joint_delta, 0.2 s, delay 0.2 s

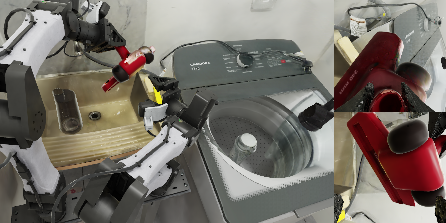R joints -52 36 16 -5 -78 -107, 227 -168 735, 89 45 -9, 13 -7 99, 92. L joints -18 94 89 -43 46 -15, 357 -98 815, 22 -83 -51, -48 -54 69, 29. Camera -250 1 1253, 57 -29 -77, -29 -95 14

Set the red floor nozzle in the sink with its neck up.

R491421555276604568501 L533386250773494628471
